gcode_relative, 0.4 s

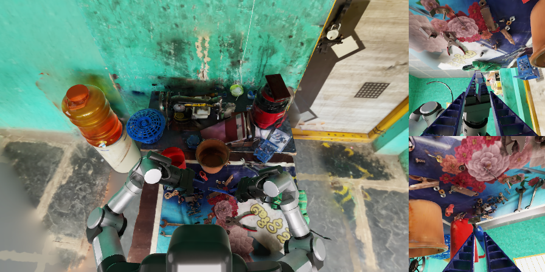R 378 -154 163, 11 57 -82, -93 35 12, 15. L 385 -27 230, -5 -70 -71, 100 -8 0, 40. Camera 33 -45 1310, 50 1 -87, -1 -100 -1

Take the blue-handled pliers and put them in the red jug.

T1 G91 G1 X0.6 Y-0.3 Z0.2 A0.2 B0.0 C0.1 S0.0
T2 G91 G1 X-0.3 Y-3.5 Z-3.2 A0.0 B0.0 C0.0 S39.9
